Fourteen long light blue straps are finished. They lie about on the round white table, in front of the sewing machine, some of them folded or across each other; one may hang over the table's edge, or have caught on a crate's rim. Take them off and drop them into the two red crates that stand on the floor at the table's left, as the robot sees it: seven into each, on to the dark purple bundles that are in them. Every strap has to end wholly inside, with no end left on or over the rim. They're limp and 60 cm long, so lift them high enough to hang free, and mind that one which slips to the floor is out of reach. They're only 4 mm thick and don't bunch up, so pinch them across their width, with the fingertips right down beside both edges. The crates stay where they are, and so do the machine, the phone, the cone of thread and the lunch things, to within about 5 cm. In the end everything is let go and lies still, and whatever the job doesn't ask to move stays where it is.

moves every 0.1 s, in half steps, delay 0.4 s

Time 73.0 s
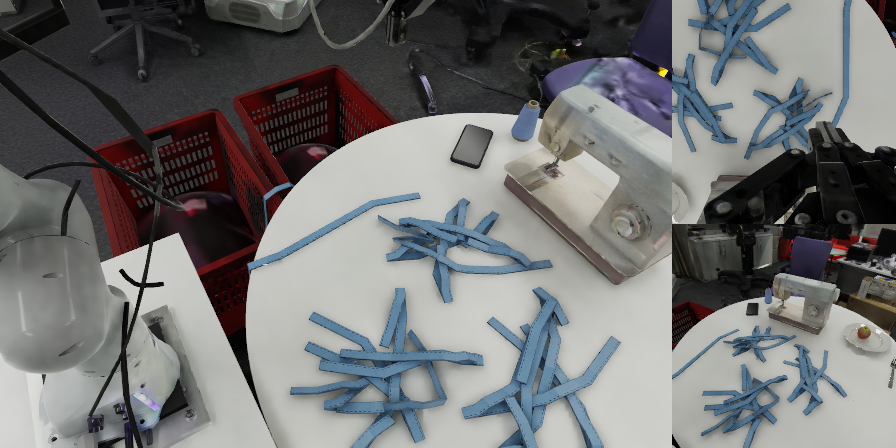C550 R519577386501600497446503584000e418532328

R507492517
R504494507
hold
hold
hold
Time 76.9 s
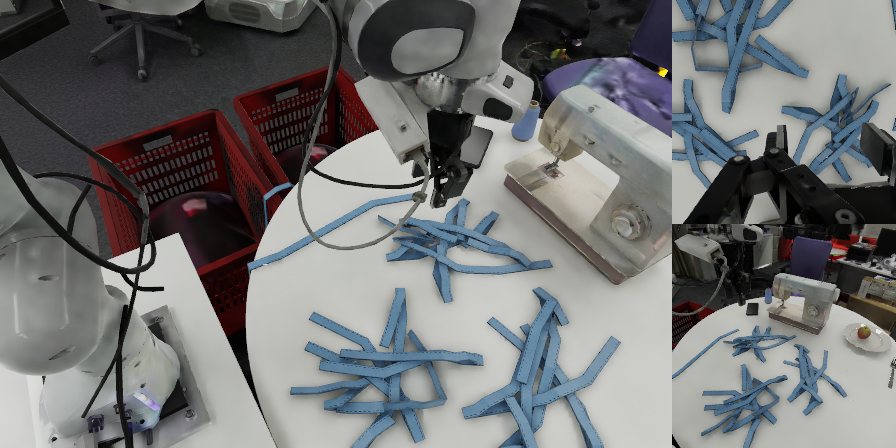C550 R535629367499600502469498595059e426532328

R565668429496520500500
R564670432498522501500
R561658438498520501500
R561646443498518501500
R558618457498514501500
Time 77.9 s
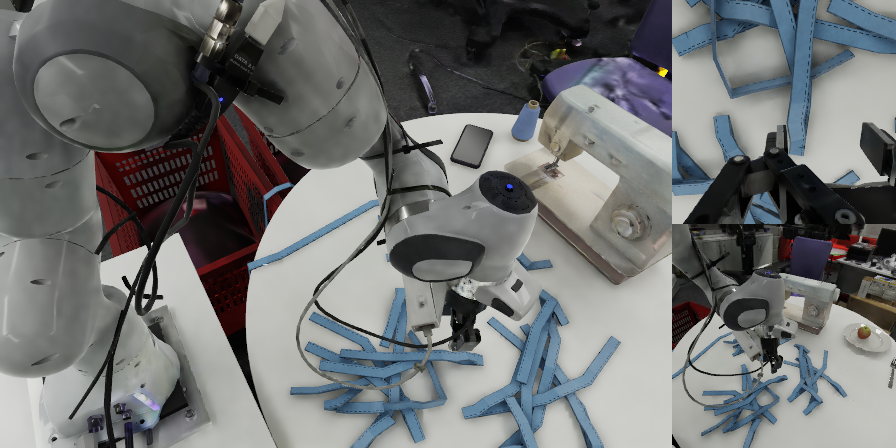C550 R550687341500600499496501600059e461545334

R523510503
R518508503
R515508503
R515510503
R513508502
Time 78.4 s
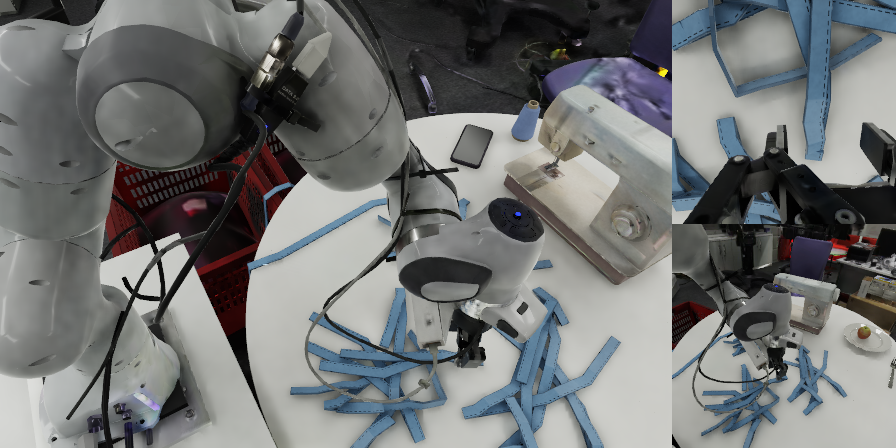C550 R553694338499600499499501600059e467550335

R508508502
R503504501
hold
hold
R496496500
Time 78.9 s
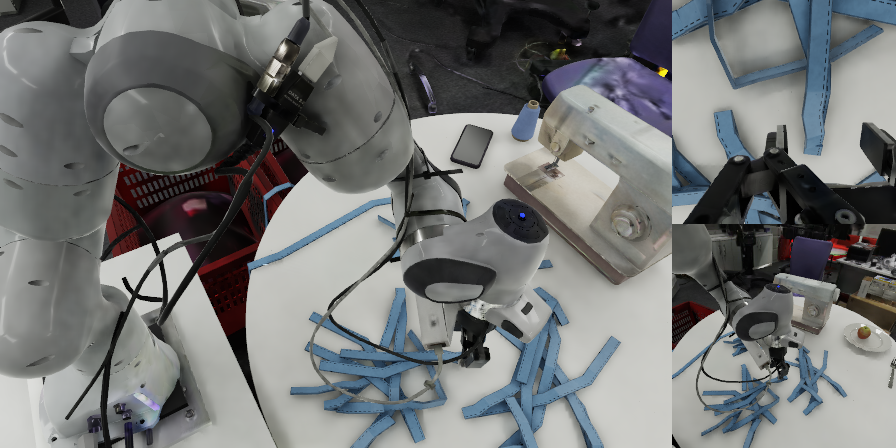C550 R555694339500600499498501600059e468551335

R496496500
R496496500
R497496499
R497496499
R498496501
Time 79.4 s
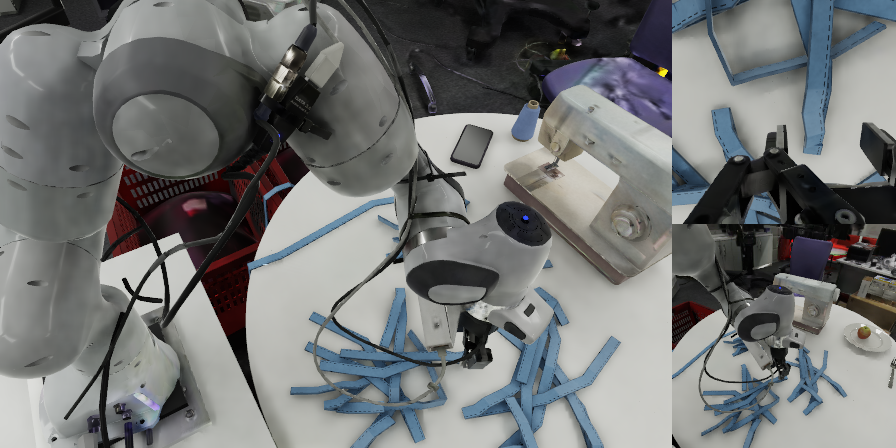C550 R556695339500600500497500600059e469552335

hold
hold
hold
hold
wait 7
R498516501500506500495
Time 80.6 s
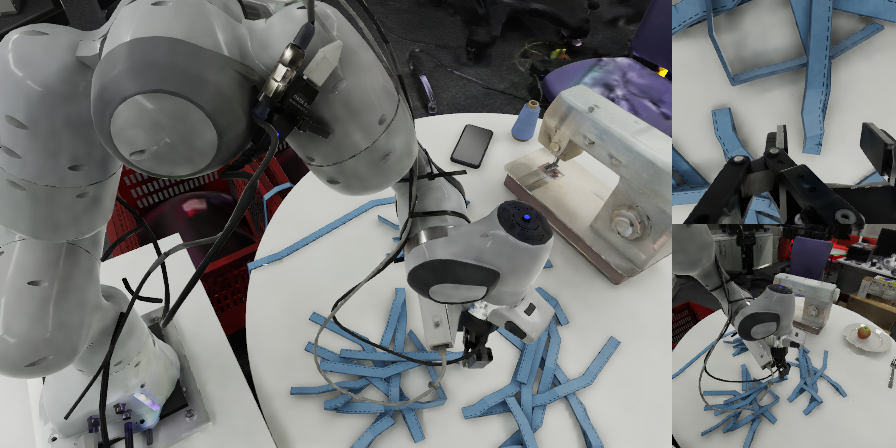C550 R556695339499600500497500600059e469552335

R499530503500510500495
R499556503499512498500
R502578503499514498500
R506584503498512497500
R508580502498508497500
R512564500498506497500
R514550501498504497500
R519536500500504496500
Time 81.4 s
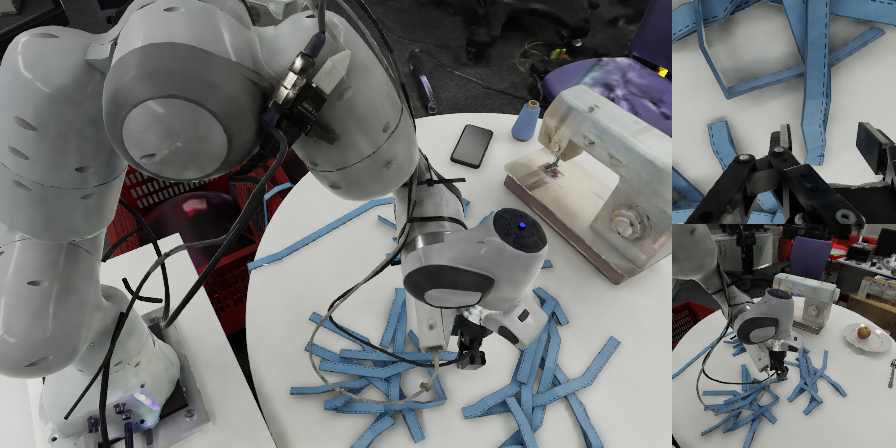C550 R554699339498600501501499600054e471554335

R522528501500504496500
R522522501500504496500
R521520499
R519518500
R518518499
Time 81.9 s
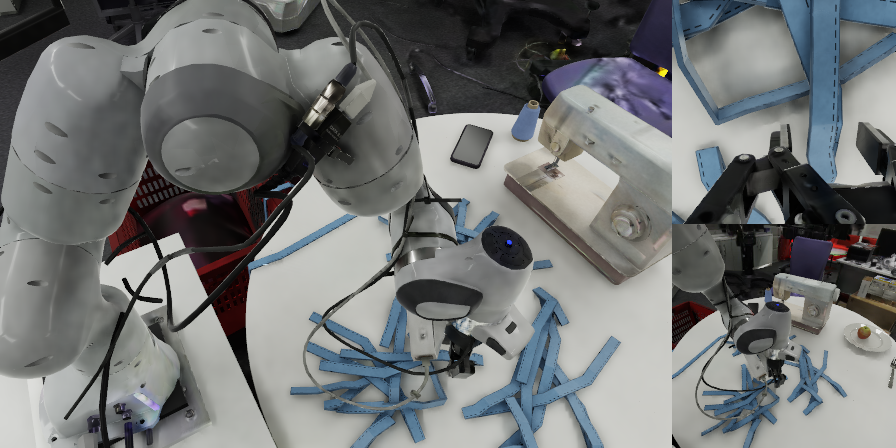C550 R553708339497600500503500600054e475558336

R518518499
R515518498
R511514498
R506508499
hold
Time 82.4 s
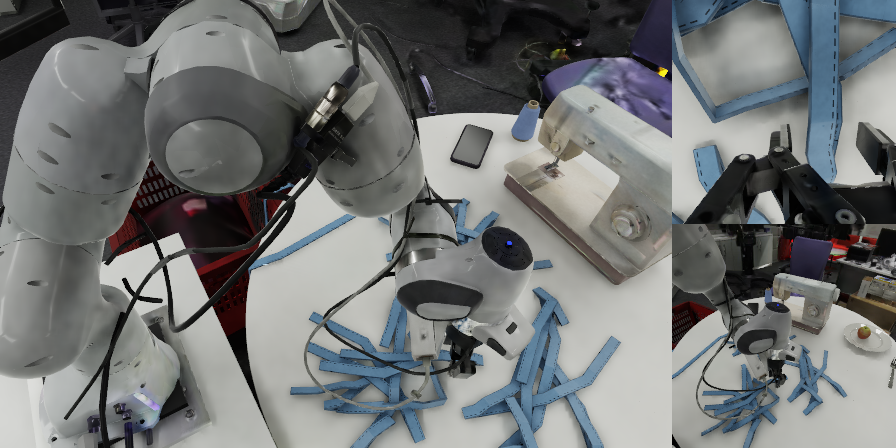C550 R554708339498600500503500600054e476559336

hold
R498494501
R498494501
R496496500
R496496500
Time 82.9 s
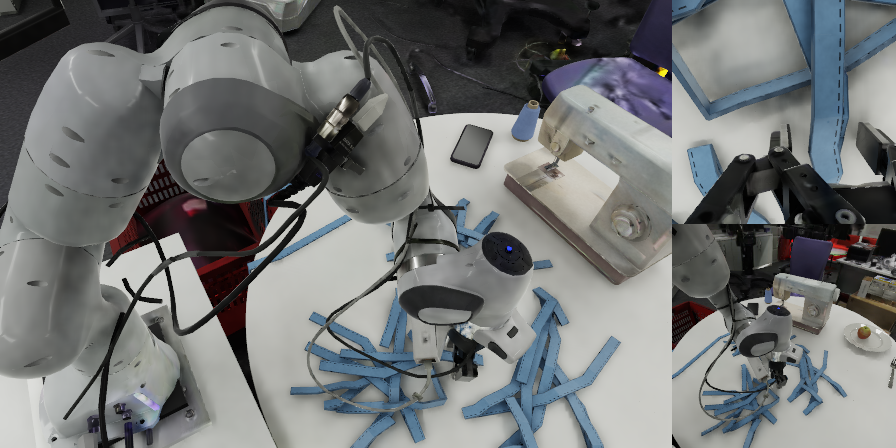C550 R556711339499600500505500600054e478561336

R497496499
R497496499
R497496499
R497496499
R497496499
R497496499
R497496499
R496496500
R496496500
R495498499
R495498499
R495500499
R495500499
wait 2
R500500500500500500460
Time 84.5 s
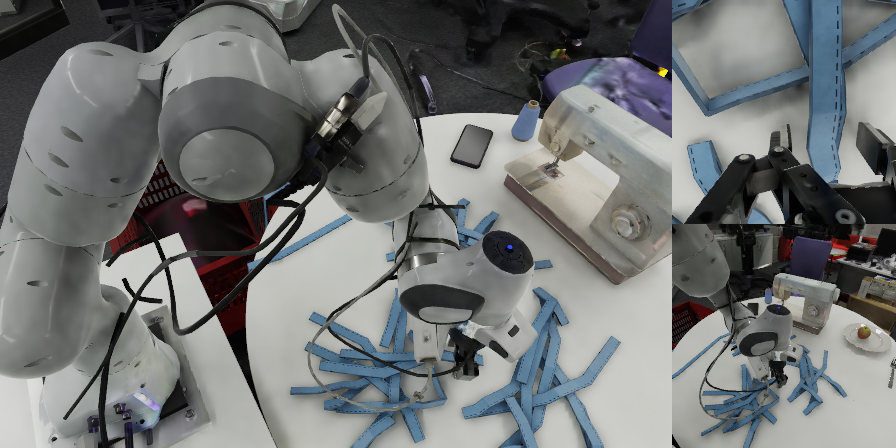C550 R556710339500600500505500600054e477560336

R500500500500500500460
R500500500500500500460
R500500500500500500460
R500500500500500500466
R500500500500500500476
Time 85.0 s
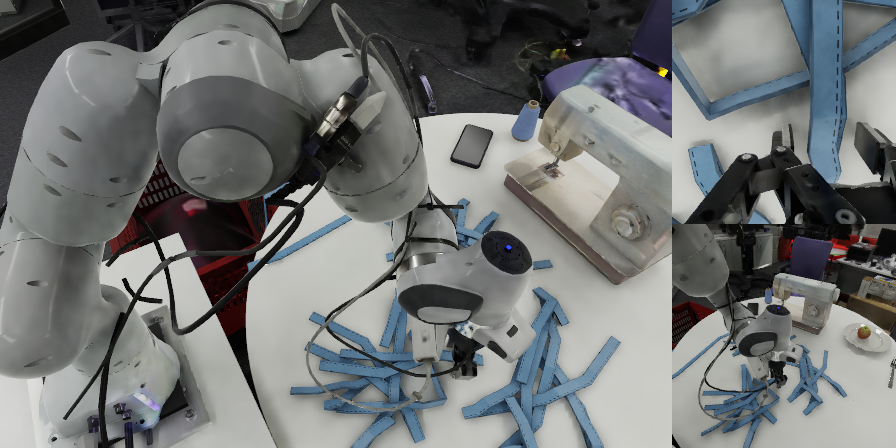C550 R555710339499600500505500600047e477560336

R500500500500500500479
R500500500500500500479
R500500500500500500479
hold
hold
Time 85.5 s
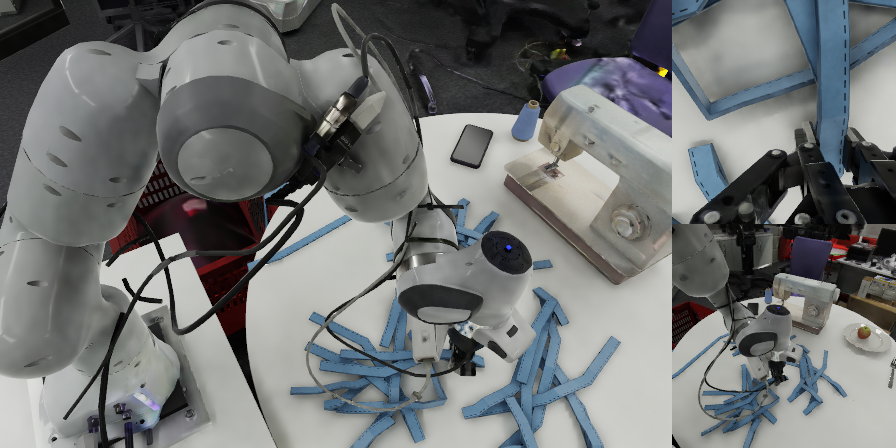C550 R555710339499600500505500600020e477560336

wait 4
R500490500
R500478500
R500456500
R500436500
R496406500
R492382502
R483356507
R474336515
R465326523
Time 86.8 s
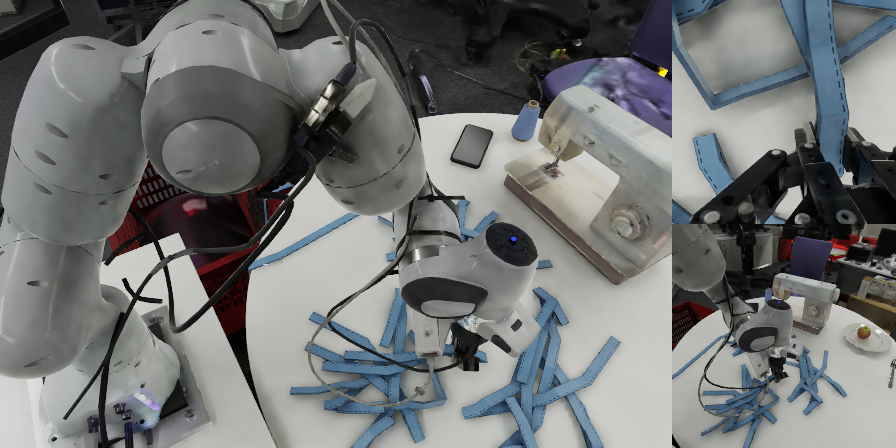C550 R556705340499600500504500600020e474557336

R459324529
R451330538
R444336547
R431352564
R420366582
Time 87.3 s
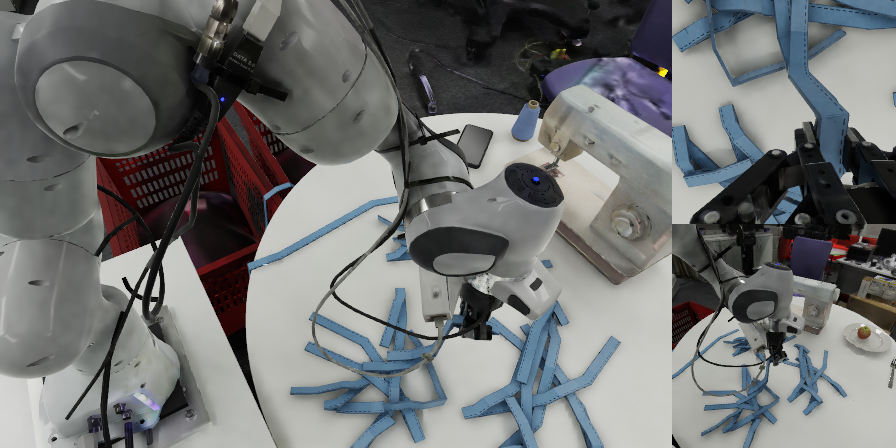C550 R554677342499600500504500600020e458544333

R410386599
R403402611
R396420619
R394432623
R400446614
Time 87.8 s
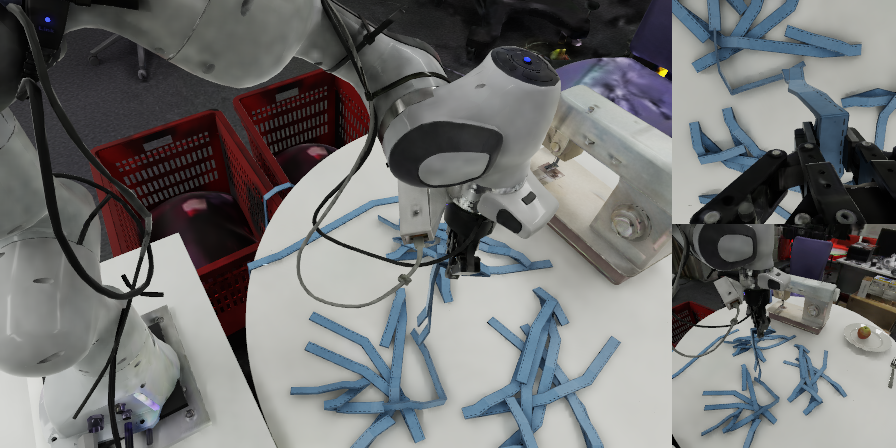C550 R543648352499600500505500600020e436534330

R408456608
R427468589
R441476577
R462484557
R474488546
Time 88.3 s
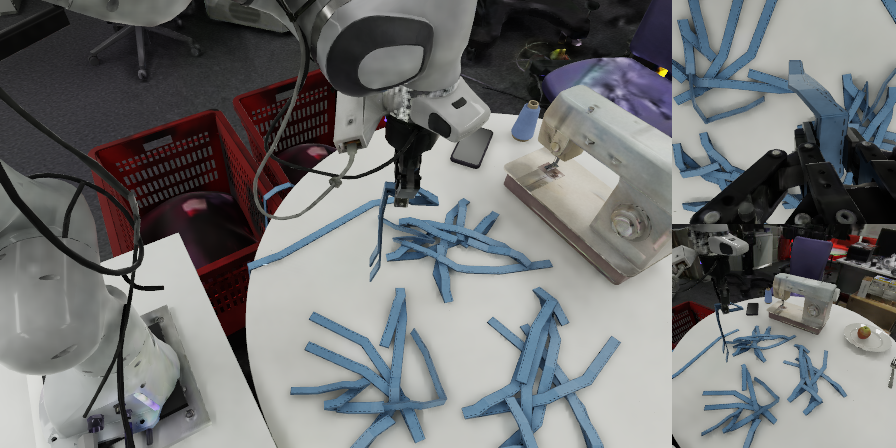C550 R523633374499600499505502600020e420532327

R487492533
R493496527505500501490
R495496524506500503490
R497496523506500503490
R498496524506500503490
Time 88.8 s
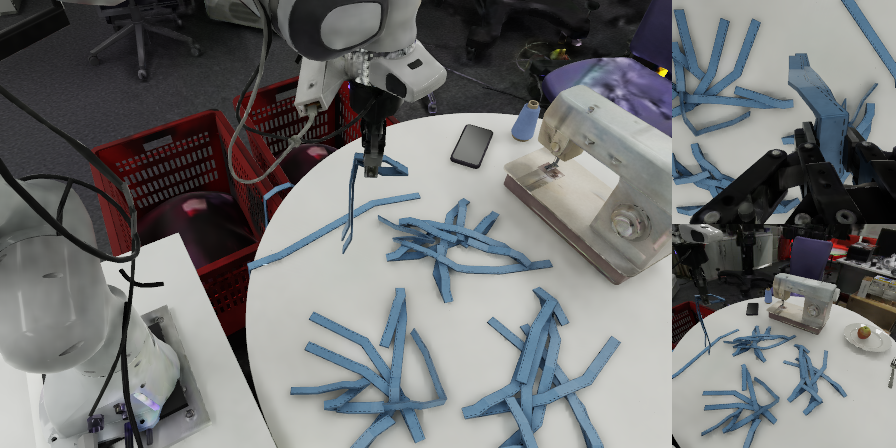C550 R514629383501600497505503600020e413532326

R498496524506500503490
R500496523505500501490
R503496517
R506496510
R508498505
R506500503
R505502501
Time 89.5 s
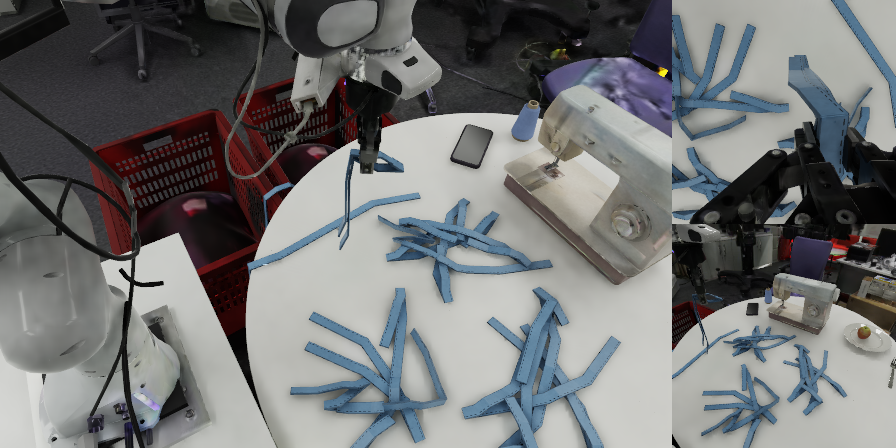C550 R512629385500600498505502600020e413532326

R504504502
R504504502
R504504502
R504504502
hold
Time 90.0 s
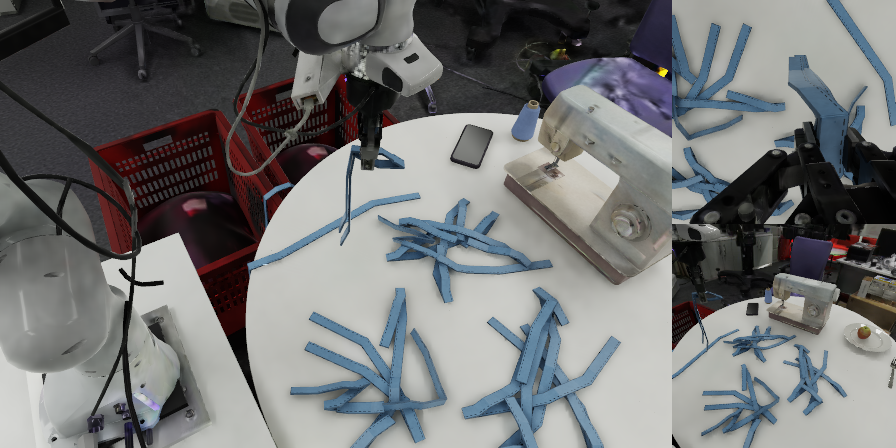C550 R513628386500600499505501600020e413532326

hold
hold
hold
hold
hold
hold
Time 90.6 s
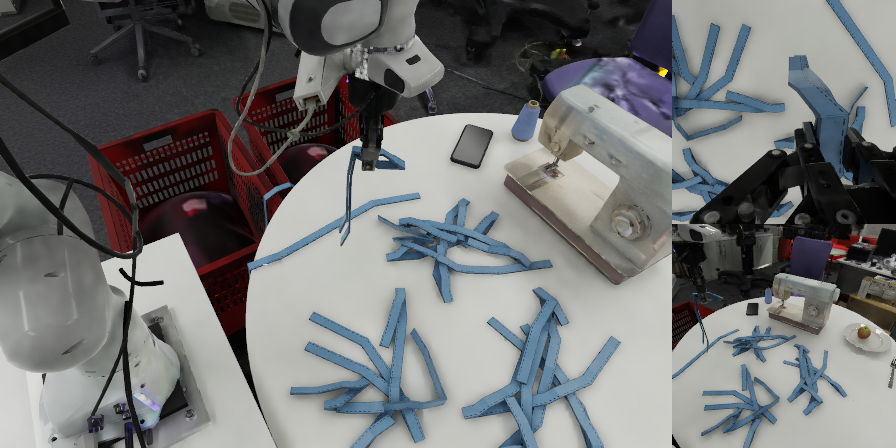C550 R513629387499600499505501600020e414531326

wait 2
R485500518501498502490
R470500536499496503490
R443500573501492506490
R423500601500490507490
R403500627499488510490
R391498641496488514490
R386498649497488515490
R387498650496488516490
R389500651496488516490
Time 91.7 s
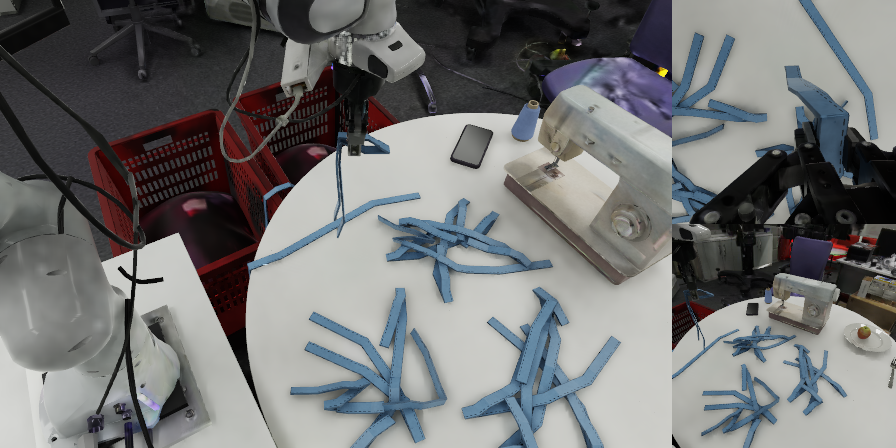C550 R505629398498600501500499600020e414532327

R391500650496488516490
R389506651496488516490
R388512649496488516490
R384524645495488519490
R379532641495488519490
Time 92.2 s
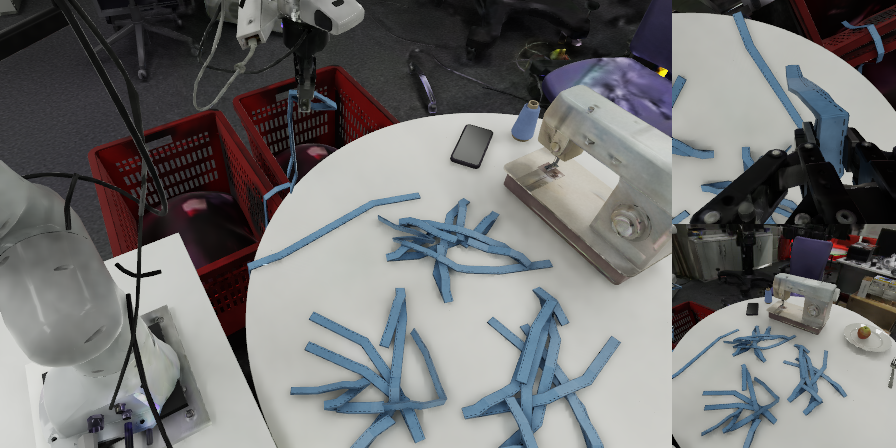C550 R483628427492600501489499599020e418532334

R374548632495488519490
R371558625494488517490
R370574614496486516490
R373588607496486514490
R376604594497486511490
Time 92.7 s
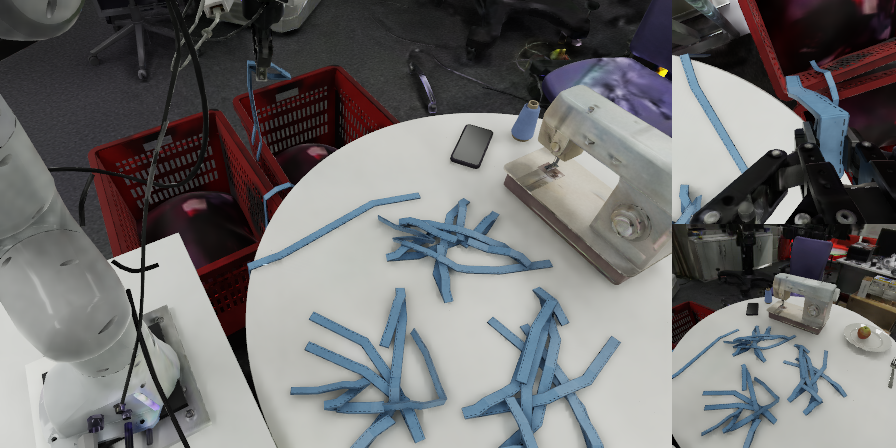C550 R460632455484599499480497598020e427535347

R379614583497486511490
R380624568499488510490
R383632557499488510490
R385638545499486510490
R387642537499486510490
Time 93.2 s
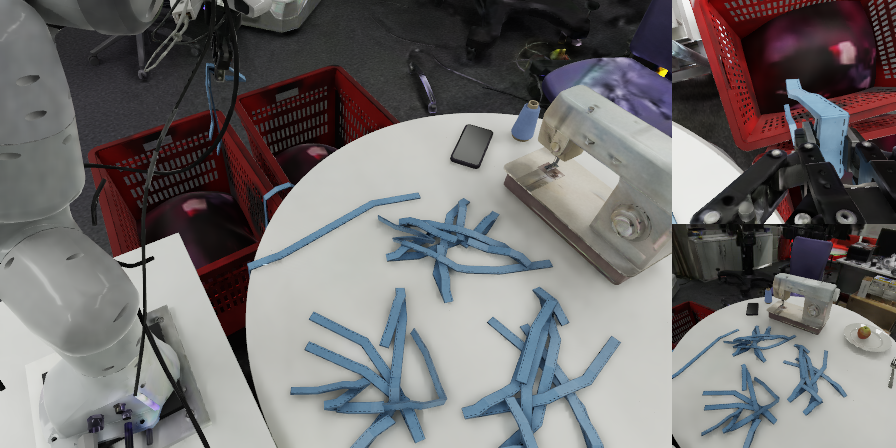C550 R433647474474597496470496595020e434544364

R397632530498488508490
R407620527500488507490
R426596525501490506490
R442576523500492504490
R463550520501494502490
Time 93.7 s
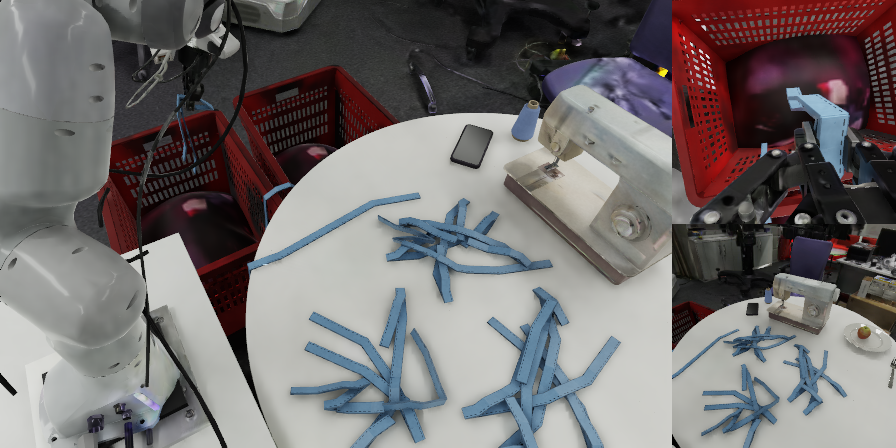C550 R408674482467594492461494592020e436556380

R478532518
R490516515502498499530
R497506511502498499530
R501500509502498499530
R504498507502498499523
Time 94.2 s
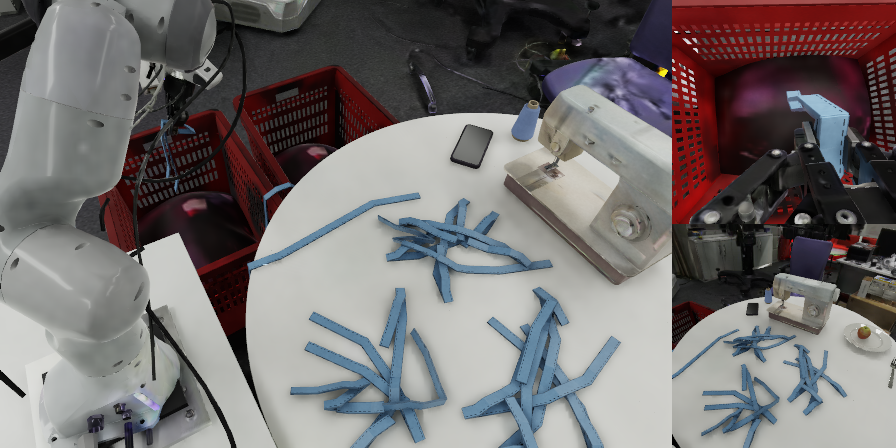C550 R394692484463593490456493590020e435568390

R503498505501498497514
R503498505501498497505
R502498503
hold
hold
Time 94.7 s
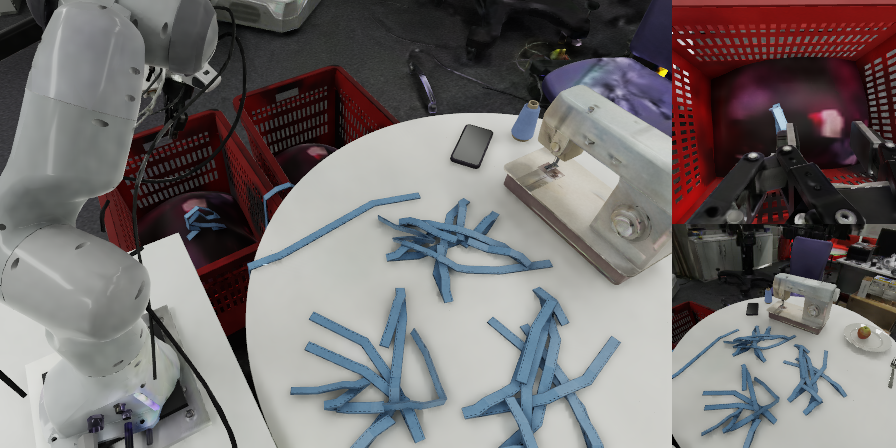C550 R393694485463592490456492590048e435570392

hold
hold
hold
hold
R521498497
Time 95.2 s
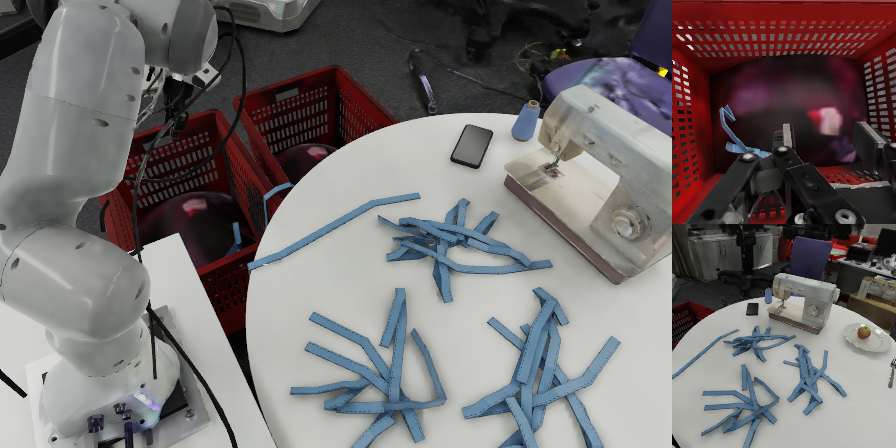C550 R393694486464593490455492589050e435570392

R544496495500500496500
R585494491501500490500
R622490486504498486500
R656482480504498484500
R676474475505496481500
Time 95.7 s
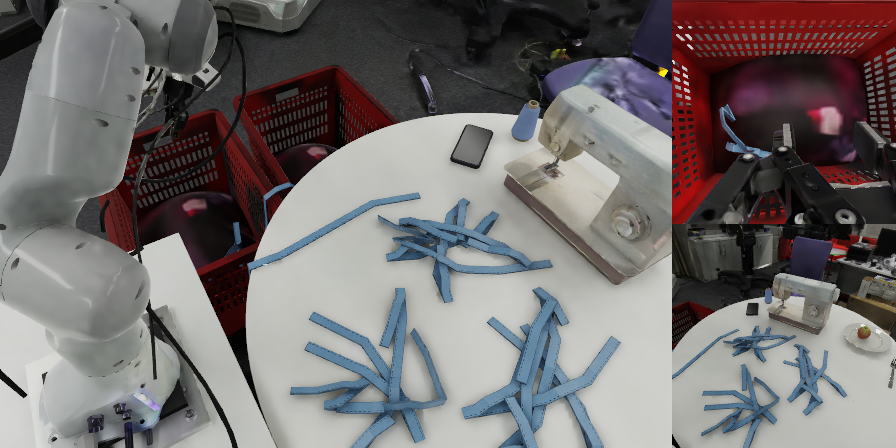C550 R393694486464593491455492589050e436570392

R682480469504494479500
R680488463506492478500
R668520461506492478500
R656548461506492478500
R627590467506492478500
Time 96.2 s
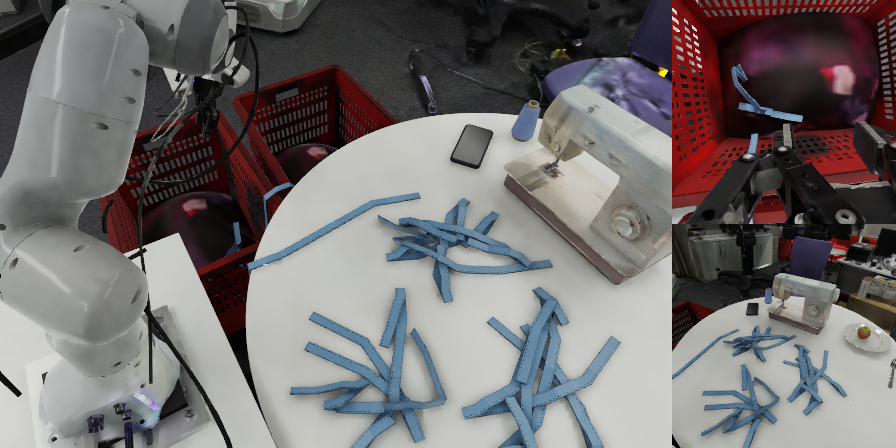C550 R417694487473596494456494590050e440569390

R600624476507492480500
R561642485508492482500
R535646493506492483500
R515622498505494485500
R506598506506496487500
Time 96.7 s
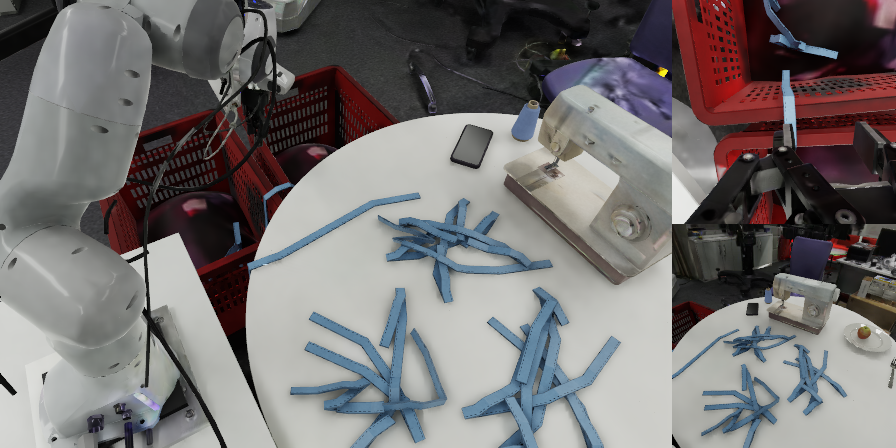C550 R449701483488599495454499589050e445570388

R506562510506498490500
R509540511505500492500
R512518509504500495500
R514506508
R513500506
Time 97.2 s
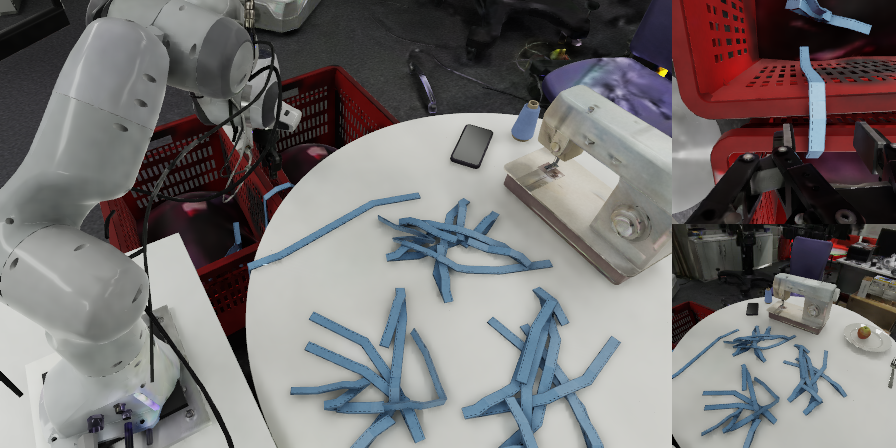C550 R454725480497600497451501587050e446581395

R511498503
R508500502
R507502500
R506502499
hold
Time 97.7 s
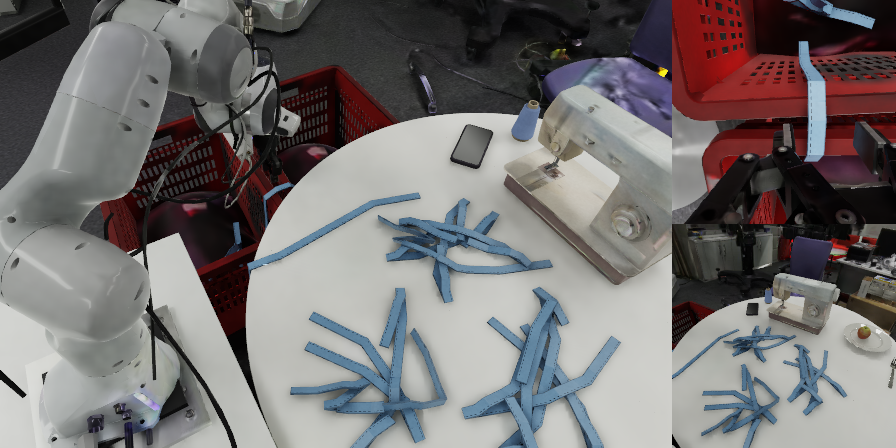C550 R454729481498600498451501587050e445585397

hold
hold
hold
R498498497
R500498496
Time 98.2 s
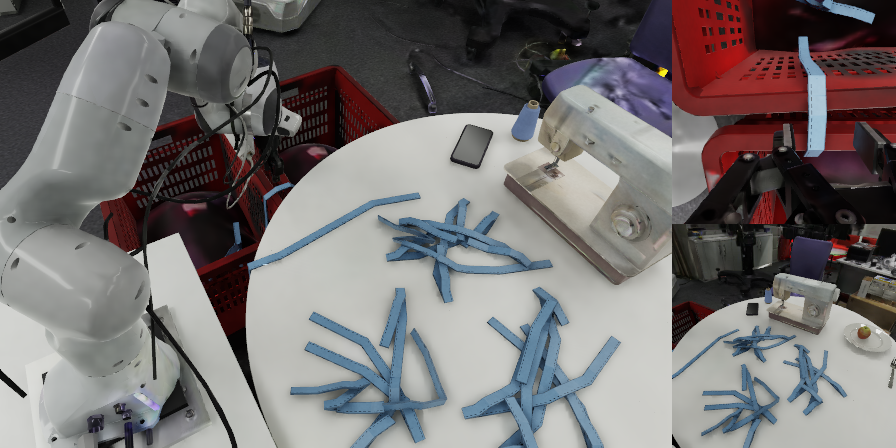C550 R455729482499600499451500587050e444585397

R500498496
hold
hold
R500496500
R500496500
R500496500
R500496500
R500496500
R500496500
R500496500
R500496500
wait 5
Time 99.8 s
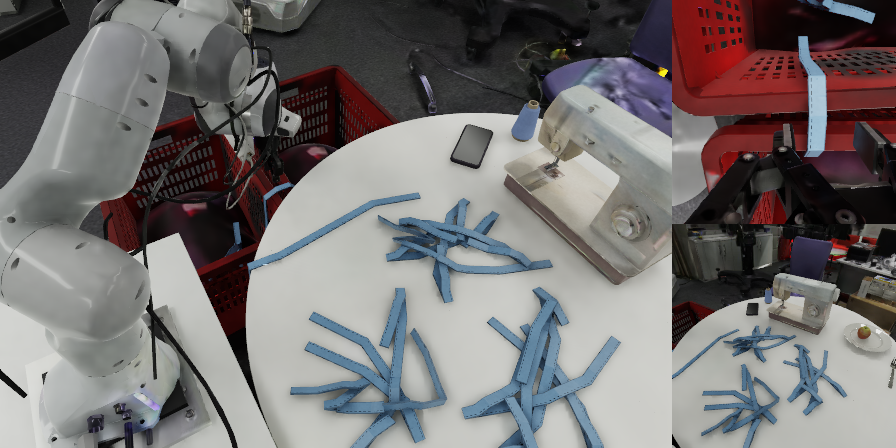C550 R455729482500600500451500587050e444585397

R497502499
R498506501
R496510505
R495516508
R493518509
R493522511
R492528514
R494530513
R496532516
R498534520
R499534522
R500536523
R500536523
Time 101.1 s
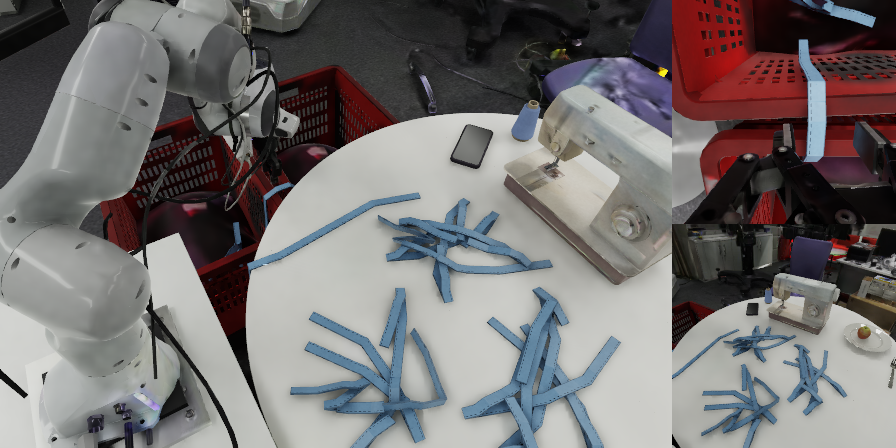C550 R454730481499600499451501587050e444585397

R502534522
R503536521
R503538521
R502536520
R502538520
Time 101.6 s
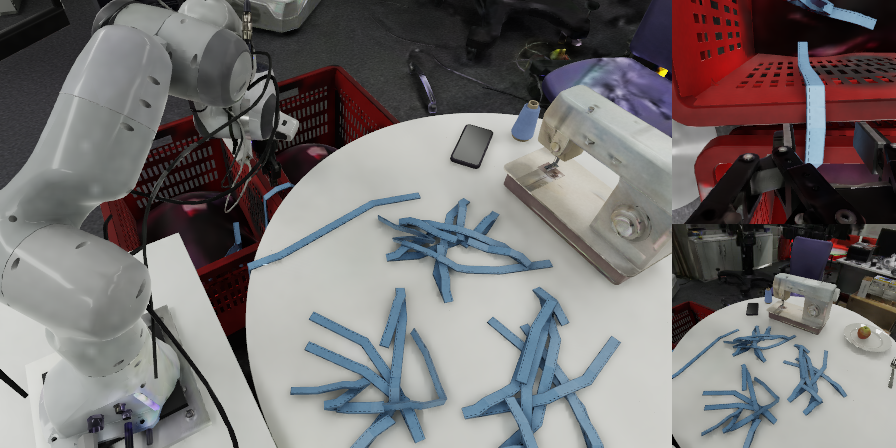C550 R453733482499600499450501587050e444588398

R504538519
R505536520
R505536520
R503538521
R502536520
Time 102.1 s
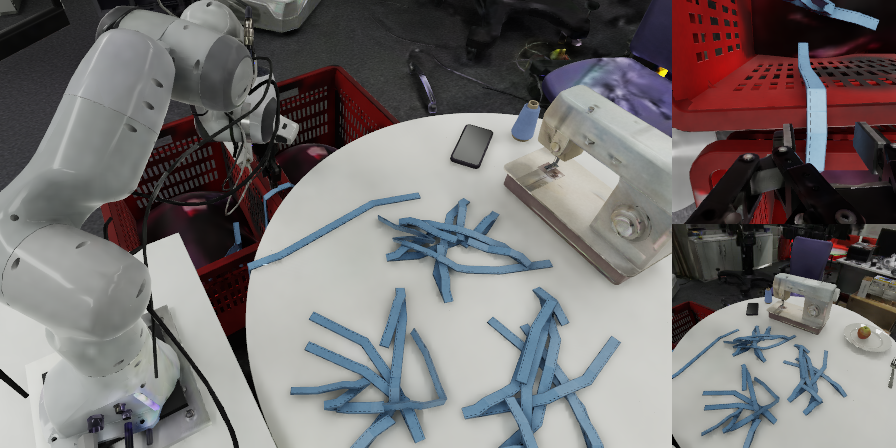C550 R453736482499600498450501587050e444590399

R502538520
R502538520
R505536520
R505538520
R505538520
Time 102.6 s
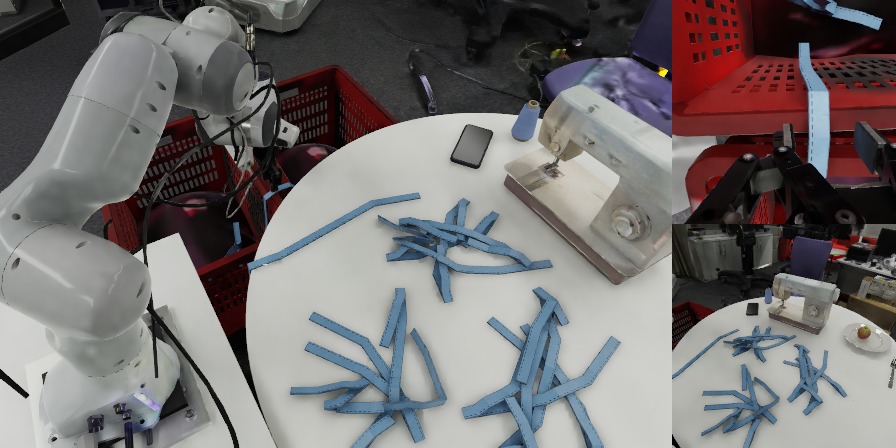C550 R453739482499600498451501587050e444593400

R504538519
R504536519
R504536519
R504534519
R504534519
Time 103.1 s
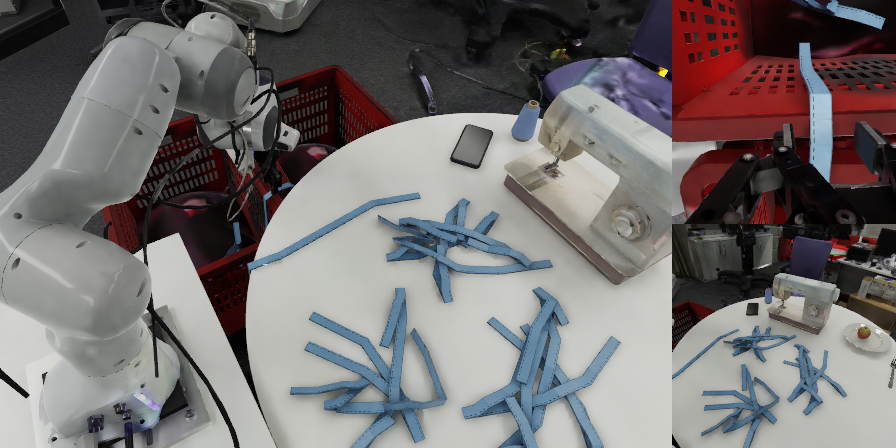C550 R453742482499600498451501587050e444595400

R502534520
R504534519
R504536519
R503536517
R503536517
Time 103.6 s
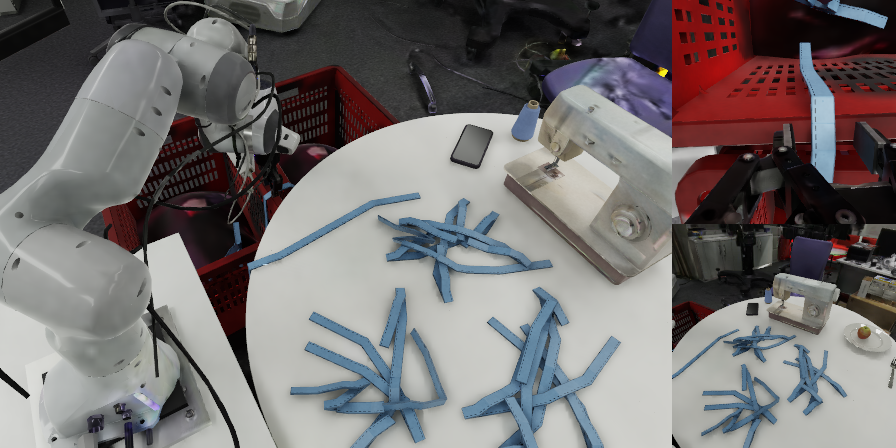C550 R453744482499600498451501587050e444597401

R503536517
R504532519
R504526519
R504524519
R503522517
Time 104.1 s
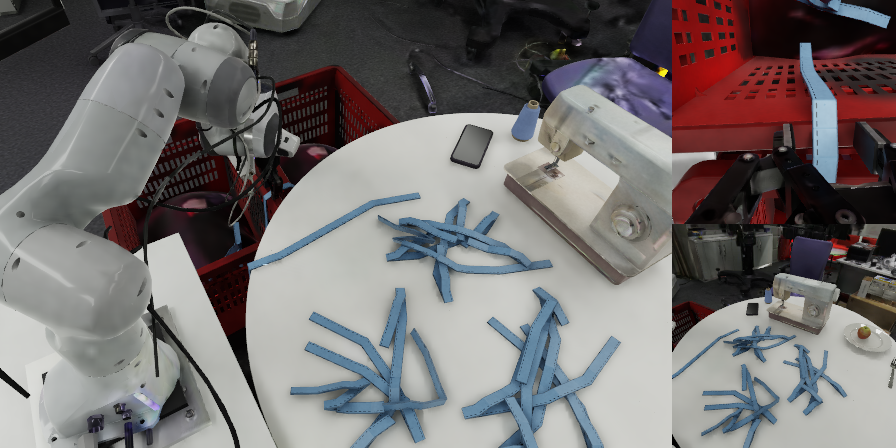C550 R453747482499600498451501587050e444600401

R503520517
R504522514
R503520512
R501516509
R500510504
